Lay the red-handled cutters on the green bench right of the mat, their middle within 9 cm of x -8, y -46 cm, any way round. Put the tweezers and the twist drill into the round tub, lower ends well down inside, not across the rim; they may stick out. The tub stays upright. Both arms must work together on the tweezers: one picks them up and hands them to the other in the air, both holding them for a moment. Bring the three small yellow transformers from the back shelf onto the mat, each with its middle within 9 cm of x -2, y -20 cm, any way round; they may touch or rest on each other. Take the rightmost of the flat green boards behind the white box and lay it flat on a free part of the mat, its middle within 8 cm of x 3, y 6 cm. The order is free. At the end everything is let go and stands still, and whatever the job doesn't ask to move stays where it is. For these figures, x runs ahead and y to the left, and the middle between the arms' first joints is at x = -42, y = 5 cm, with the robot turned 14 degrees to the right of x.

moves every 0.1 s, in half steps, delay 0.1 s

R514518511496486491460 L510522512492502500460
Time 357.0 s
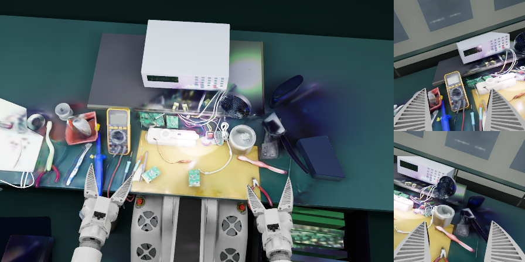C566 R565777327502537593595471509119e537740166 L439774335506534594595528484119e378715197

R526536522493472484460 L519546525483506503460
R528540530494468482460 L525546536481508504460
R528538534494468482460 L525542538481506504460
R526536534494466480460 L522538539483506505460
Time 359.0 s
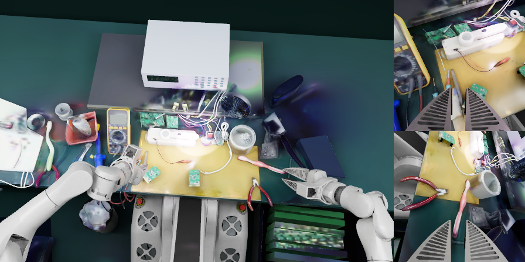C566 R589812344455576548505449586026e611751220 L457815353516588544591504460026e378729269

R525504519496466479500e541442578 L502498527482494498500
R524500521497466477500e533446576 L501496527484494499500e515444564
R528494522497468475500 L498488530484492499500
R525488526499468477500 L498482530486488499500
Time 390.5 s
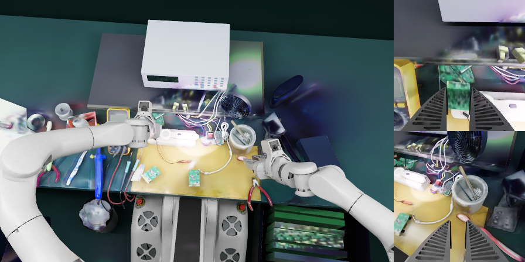C566 R556807355471585544593515532029e625709254 L463814391501588547600500498046e412682312

R501504478489510494500 L504498450506496499490
R501504478489508496500 L520498455504496499490
R501506474487512495500 L531500449
R503506476489512494500 L535504448e528492512
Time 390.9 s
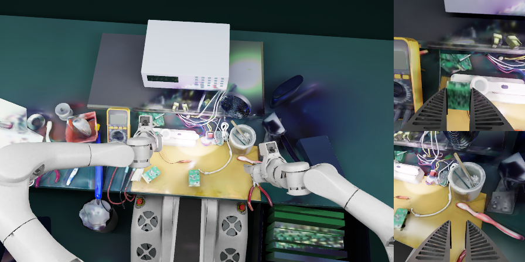C566 R556809349479590537597514522029e625708258 L465814380499587550600500502046e408683311

R499506475487512495500 L537504449500498500490e538488516
R500508469485512495500 L544498448
R503506476489510496500 L539500449500498500490
R503508476489512496500e495476523 L536506444
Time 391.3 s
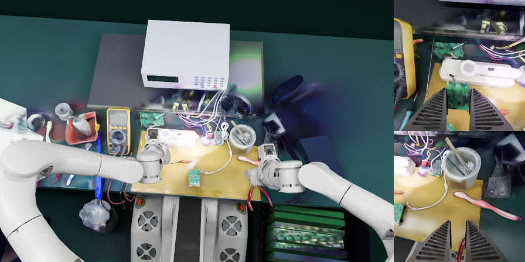C566 R557811344485594530599511512029e624706262 L472815370498587550600500504046e413683313

R502508472485514495500e493470531 L539506439500496500490e551500519
R504492493491512494500 L538506445e559494519
R503502484489512494500 L539506449
R504510472487514493500 L540512445502498500490
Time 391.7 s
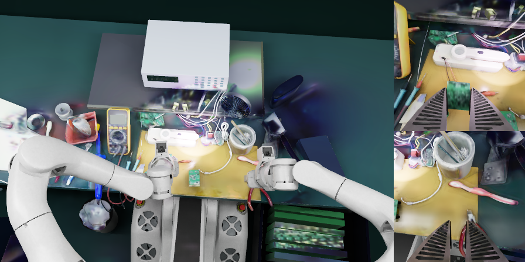C566 R557812338491597522600509502029e623702267 L479816359497587550600500506046e422684316

R503510476489512494500e490470529 L532516445e581496515
R502512472487512495500e488464530 L524534462
R501498488491510496500 L518546481
R503502486491510496500 L513552484
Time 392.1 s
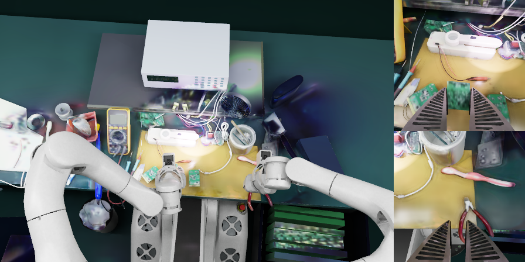C566 R558815331496599513600505493029e621698272 L484821350496586550600500508046e434685319

R502504488493508496500e489472524 L510536490e546514504
R502516492495504497500e486472526 L507518495e545492501
R499516504 L507500506
R498520500498502500500 L505498507
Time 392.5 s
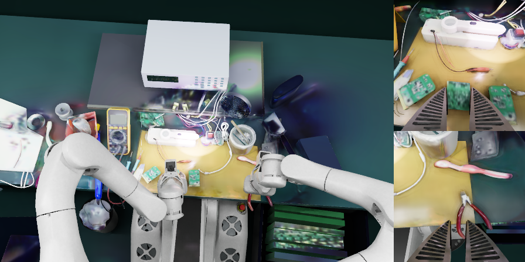C566 R559817329499600508599502488029e619694277 L486827348496587550600500507046e441689320

R499520496e488484518 L499502504
R499518496498504500500e488478520 L497502504e534480495
R497506504 L498502502e538476494
R497506504 L504494509
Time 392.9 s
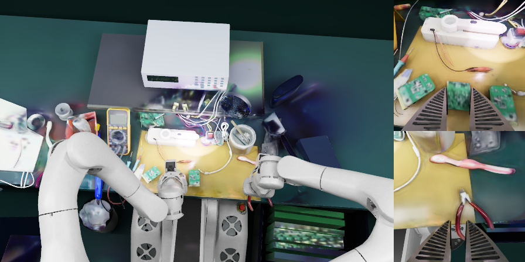C566 R559821328500600506599500486029e617692279 L485828348496587549600500508046e444687320

R496510499498500502500 L503498505
R497512495e488486516
R497512495498502500500e488482518
R499502504 Le515492497
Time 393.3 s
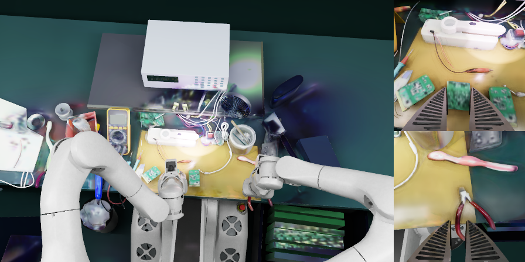C566 R559823327500600505599500485029e616691281 L485828348496587550600500507046e447686319

R497498504 Le515492497
R498498502
R496498501
R496498501
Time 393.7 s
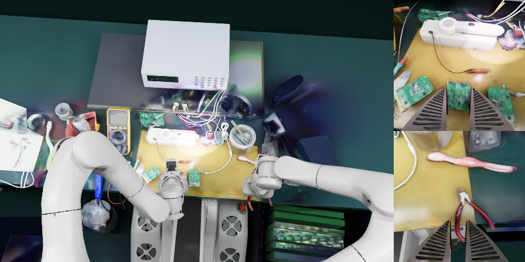C566 R559824327501600505599500485029e615690282 L486828348497586550600500507046e448685319

R496498501
hold
hold
hold
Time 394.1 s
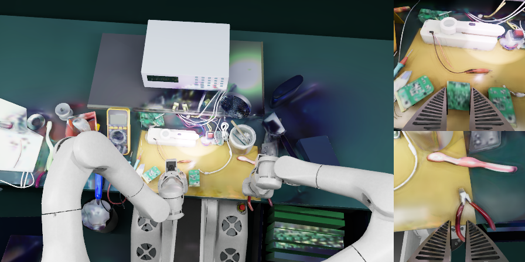C566 R559823327501600505599500485029e615690282 L486828348496586550600500507046e448685319

L500502500500498500514
L500502500500498500513
L500502498498500500511
hold
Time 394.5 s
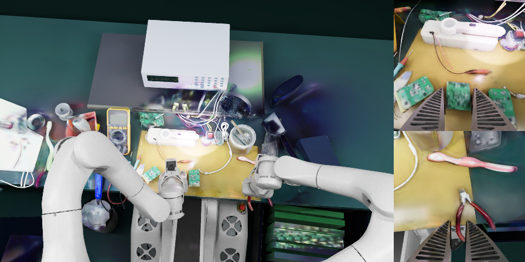C566 R559823327501600505599500485029e615690282 L486828349496586550600500508057e448685319

hold
hold
hold
L505460507502496500500
L507422514504494501500
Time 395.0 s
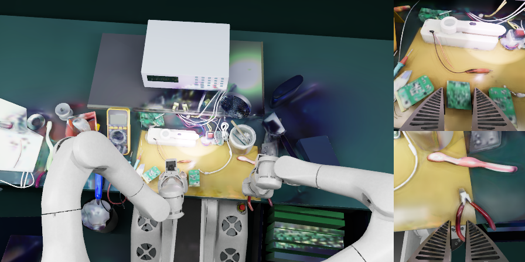C566 R559823327501600505599500485029e615690282 L486827349496587550600500508058e448684319

L510428539506494501500
L508452559508494502500
L505466562508492502500
L507472563505492503500
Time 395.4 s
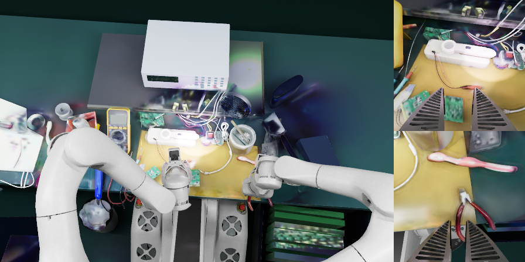C566 R559823327501600505599500485029e615690282 L488815357493584553599500513058e447676317

L510478568505494503500
L511480566508494502500
L509482563508494502500
L511486566507494504500
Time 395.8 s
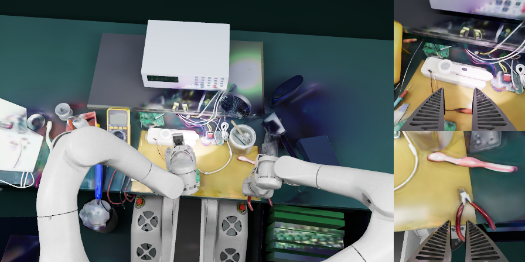C566 R559823327501600505599500485029e615690282 L490810370490582557598500518058e449675317

L510490561505494503500
L512490562506494501500e511518504
L511488566506492501500e513522505
L511488564507494504500
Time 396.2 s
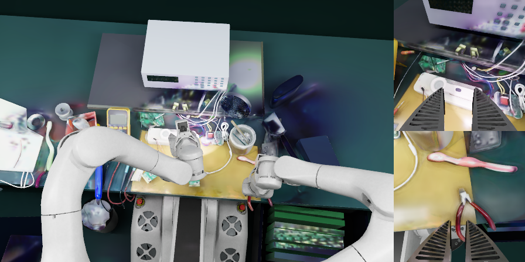C566 R559823327501600505599500485029e615690282 L492807383486579560597500523058e452676317

L514488562507494504500
L515488563508494502500
L512490558506494501500
L508498532
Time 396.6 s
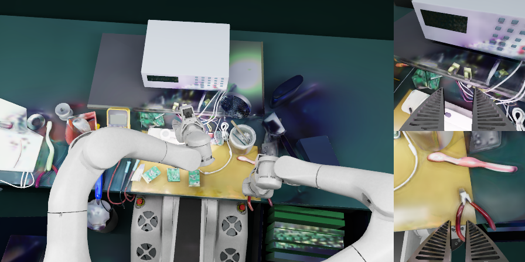C566 R559823327501600505599500485029e615690282 L494804397482575564596499528058e456680317

L507498526502498502500
L505498526502498502500
L507496526502498500500
L506498520502498500500
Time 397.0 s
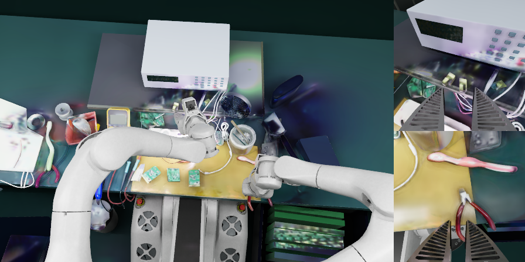C566 R559823327501600505599500485029e615690282 L496802404480574565595500530058e459682317

L505500517
L504502511502498502500
L504502509
L505502507e502512502
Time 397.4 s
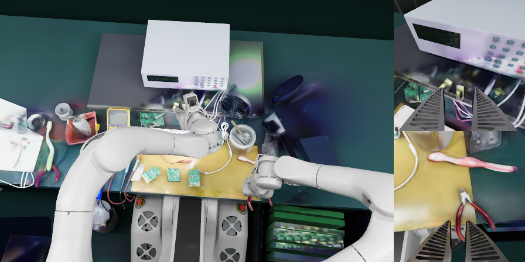C566 R559823327501600505599500485029e615690282 L496801408479572566595499531058e461683316

L503502507e498510502
L498502508
L498500510502498500500
L500498508
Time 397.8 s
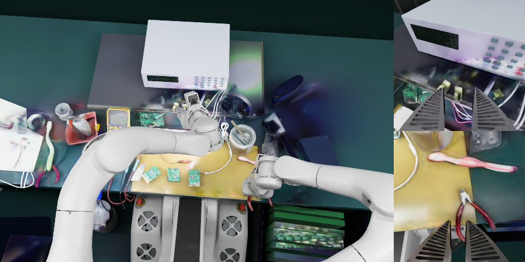C566 R559823327501600505599500485029e615690282 L497801409478573565595500532058e462685316

hold
hold
hold
hold
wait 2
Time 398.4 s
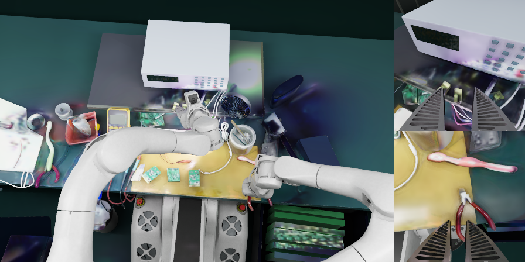C566 R559823327501600505599500485029e615690282 L497801410478572565594499533058e462685316

R500512502500498500500 L502500500500500500474
R498522502500496500500 L500500500500500500474
R500524498 L500510502500502502489
R500518498 L499518504500504502500
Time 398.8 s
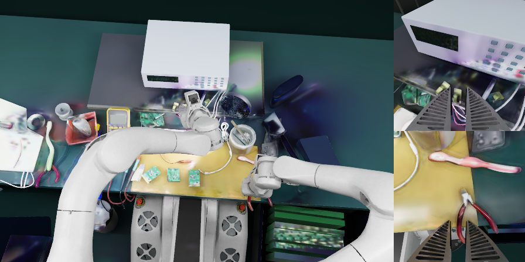C566 R558825328500600506599500486029e614691283 L497801410478572566595500533029e462686316

R502514500 L502522502
R504512501 L502518502500504500500
R502512500e494494509 L502514502
R502510500e492492509 L500512502
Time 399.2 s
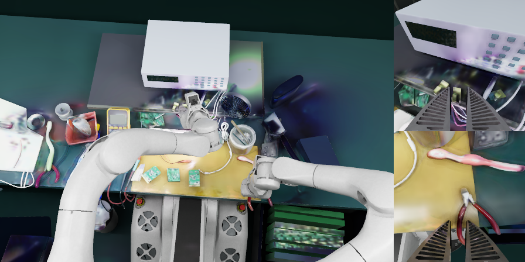C566 R558827328500600505599501487029e614691284 L497804410479572566595500531031e463688317

R504506499 L500510502502502500500
R504508501 L500510502
R504512499 L502512502
R505512497 L502510500
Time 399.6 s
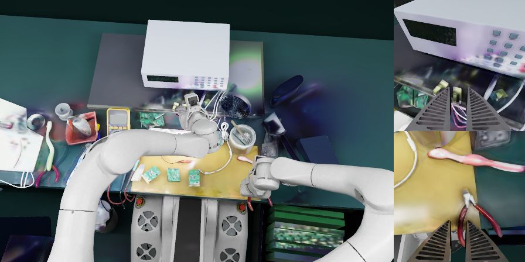C566 R558828328500600506599501487029e613691286 L497806411479571567595500530031e463689317

R505508497 L500504502
R505506497 L500502502
R505506497
R505506497
R505506497
R504504499
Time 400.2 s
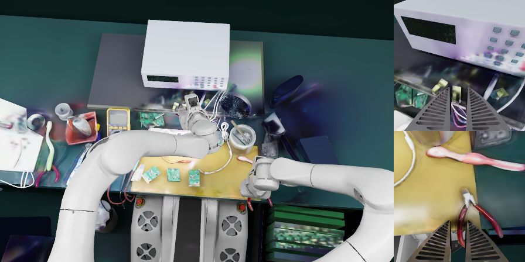C566 R558829328500600506599500487029e613691286 L497807411479571567596500530031e463690317

hold
hold
hold
hold
R500500500500500500471 L500500500500500502478
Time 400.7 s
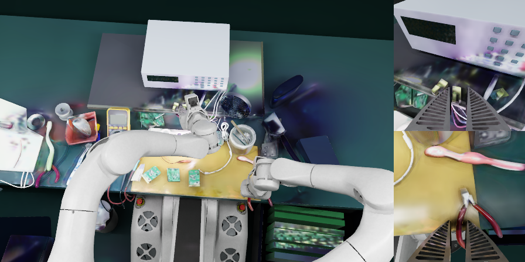C566 R558830328500600505599500486029e613691286 L497807411479571567596500529031e463690317

R500500500500500500471 L500500500500500502478
R500500500500500500487 L500500498498500500491
R500500500500500500488 L500500498498500500493
R500500500500500500489 L500500498500500500493
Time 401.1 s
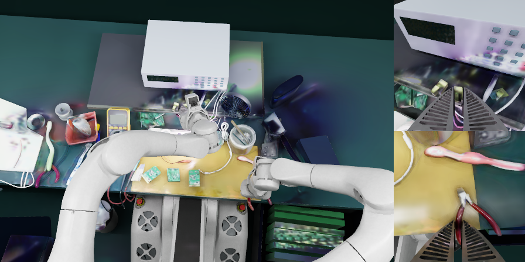C566 R558830328500600505599500486012e613691286 L497807411479571567596501529017e463690317

R500500500500500500489 L500500498500500500493
R508478502 L516474471500506500490
R516454503 L534448444500514500490
R524458511 L543460442500518500490
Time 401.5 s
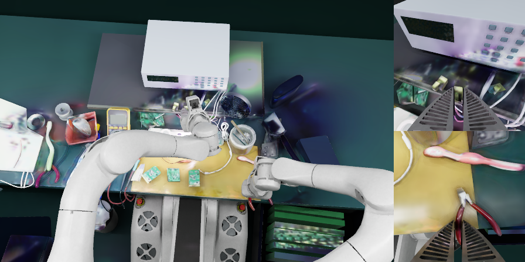C566 R560828328501600505599500487012e613691285 L499805407481572567597501526017e463687317

R532476515 L542486447502520500490
R538488514 L542504445502522498490
R522490511 L528504465500516498490
R522494513 L528504465500514500490
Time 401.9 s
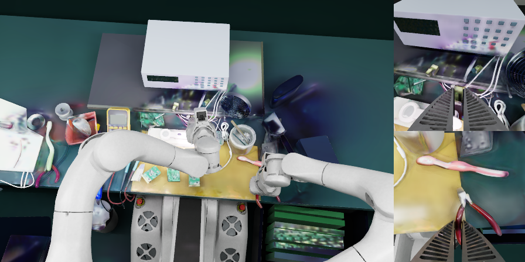C566 R566824329501600505599500487012e616688281 L507803395491572569599501513017e461681316

R530496512 L538506457502518500490e514486493
R540496515 L549510443500524500490
R524494511e512514484 L534502464500516498490
R524494511e512516484 L532502464502514498490
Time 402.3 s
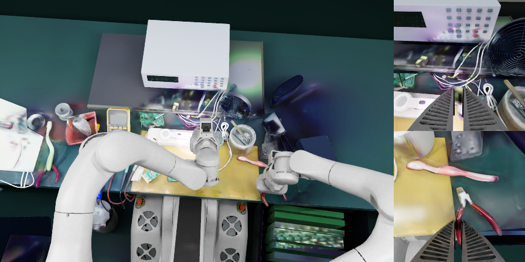C566 R571824331501600505599500487012e617688278 L514805387499572569600501501017e463679315

R531498509 L538506453502518500490e522490490
R539500510 L547510440500524500490e527488487
R523498507 L532504464500516500490
R524496511 L530504463500514500490
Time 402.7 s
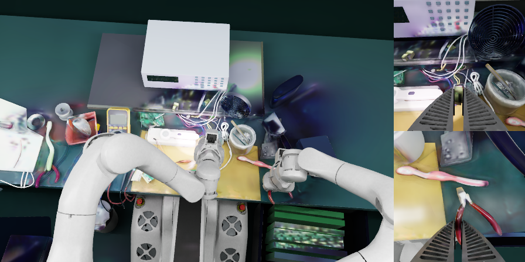C566 R577824333501600505599500487012e619690276 L521807378507572569599501488017e466678313

R530496512e509516486 L541508451500518498490
R540496515e510520484 L548510438500524498490
R526500503 L531506461500516500490
R523498505 L531506461500516500490
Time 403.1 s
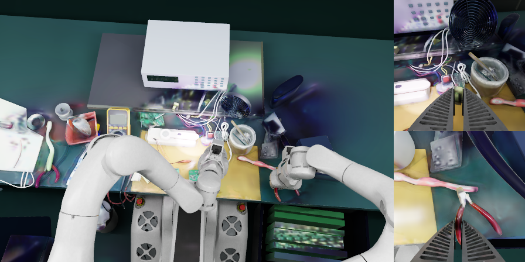C566 R584823335501600506599500487012e620692273 L528808369516572568597501477017e469678312

R529496510 L541508451500520500490e527498487
R538496514 L548512438500522500490e532500486
R525496509 L533504462502514498490
R525498509 L528516463500514498490
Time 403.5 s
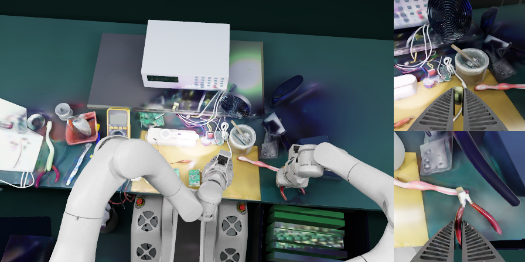C566 R589824336501600505599500487012e621693272 L535810360524572565594501465017e473678310

R530498510e503514495 L533530452500518500490
R538498512e503516495 L537536442500520500490
R522502503 L525524458500512500490
R512510501 L512528474
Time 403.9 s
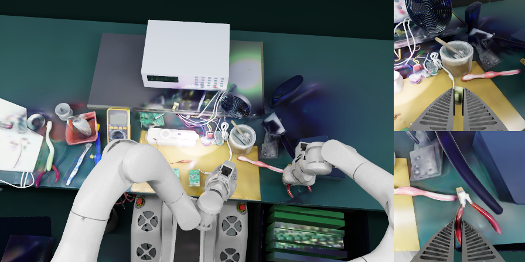C566 R595823338501600506599500487012e621694272 L540815352531571563589501455017e477682309

R507514504 L506536483498504500490e500538508
R507516504 L503536486e496542509
R505512505 L498532489
R503510505 L500526492
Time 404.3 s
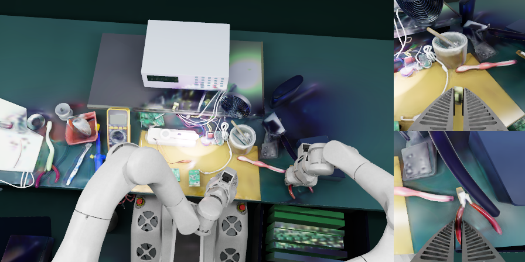C566 R597826338501600505599500486012e621695272 L541821348532572561588501453017e478687310

R503506505 L504520493
R501504504 L503514495
R501504506 L503510496502502498490
R501502506 L503510496e495518505
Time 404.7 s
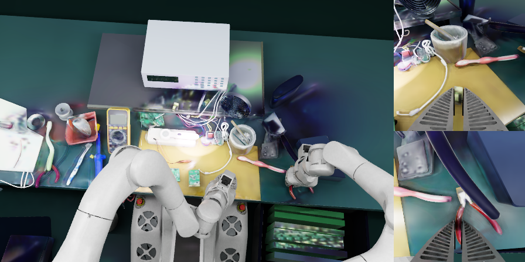C566 R598828338501600505599500486012e621696272 L541825347532572561588501453017e479691310

R501502506 L503508496e492516507
R499504506 L500510500
R497506505 L502510502
R497506504 L502508502
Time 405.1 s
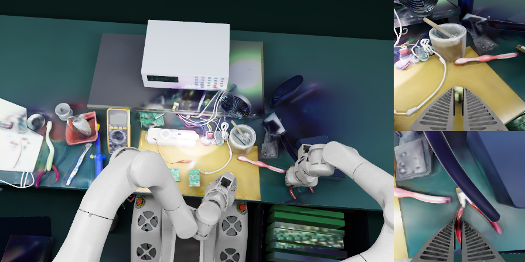C566 R599829339501600505599500486012e621697273 L541827346533571562588501452017e478694310

R497502504 L502504498
R499500504
R499498504
R499498504
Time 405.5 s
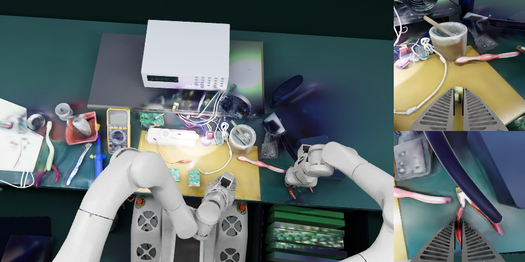C566 R599830339501600505599500486012e620697273 L541828346533571562588501452017e478695310

R499498504
R497498504
hold
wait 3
R500500500500500500520 L500500502500500500524
